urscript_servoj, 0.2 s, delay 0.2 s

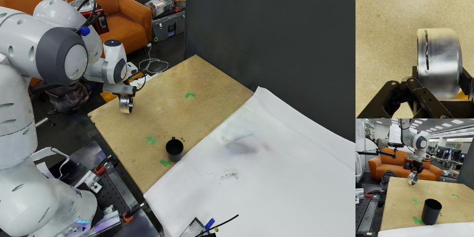R joints 12 28 25 -123 -11 149 -3, 432 360 100, -7 7 -100, -72 69 10, 56. Camera 224 -339 848, 38 44 -82, 76 -65 0
servoj([0.2178, 0.4962, 0.4399, -2.1537, -0.1985, 2.5984, -0.0548])
rq_move(93)

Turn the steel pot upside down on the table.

servoj([-0.1549, 0.6983, 0.6518, -1.9744, 0.1213, 2.3574, -0.5173])
rq_move(206)
